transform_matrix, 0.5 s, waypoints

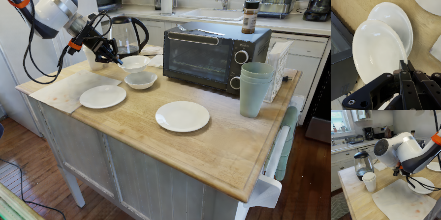R 643 77 90, 30 -63 -71, -31 65 -70, 4. Camera 15 -554 406, 70 46 -54, 53 -85 -4
matrix: -0.904 -0.306 0.298 0.643 -0.427 0.646 -0.633 0.077 0.001 -0.699 -0.715 0.090; gripper: 0.004

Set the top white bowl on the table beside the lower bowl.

matrix: -0.604 -0.597 0.529 0.633 -0.796 0.420 -0.435 0.160 0.038 -0.684 -0.729 0.075; gripper: 0.000
